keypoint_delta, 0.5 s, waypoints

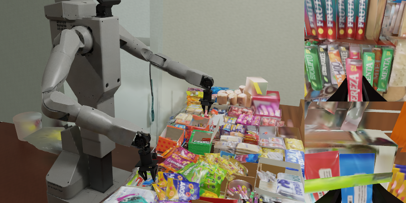R -10 882 1303, 17 98 -14, 94 -21 -29, 37. L 368 806 1984, -3 100 -7, -96 -1 29, 18. Base. Camera 933, 0 34 94, 100 0 0

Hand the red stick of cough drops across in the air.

R487520465528497557517497554 L478401475493489442484488445 B500500500
